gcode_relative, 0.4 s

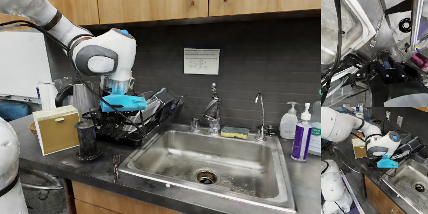R 363 35 129, 2 34 -94, -87 47 16, 40. Camera -115 -497 422, 81 51 -29, 53 -85 -2

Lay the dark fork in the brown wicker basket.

G91 G1 X-7.1 Y-21.5 Z-39.4 A-12.7 B2.4 C-10.4 S40.0
